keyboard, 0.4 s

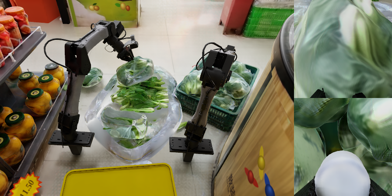R 441 667 885, 22 90 37, 88 -3 -47, 42. L -72 561 932, 67 74 -5, -5 -2 -100, 19. Camera 917, 1 67 74, 100 -1 0

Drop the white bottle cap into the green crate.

R> d2 f7 x11 L> f1 x13
